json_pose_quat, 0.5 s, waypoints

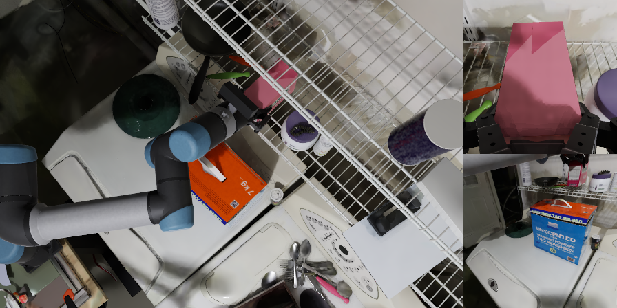R 815 -220 441, 78 8 -62, 9 -100 -1, 58. Camera 523 -465 1448, 15 17 -97, 77 -64 0
{"arm": {"position": [0.815, -0.220, 0.441], "rotation": [0.024, -0.898, -0.041, -0.438], "gripper": 0.058}}

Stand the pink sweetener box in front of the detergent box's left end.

{"arm": {"position": [0.618, -0.176, 0.463], "rotation": [-0.046, -0.894, 0.099, -0.436], "gripper": 0.018}}
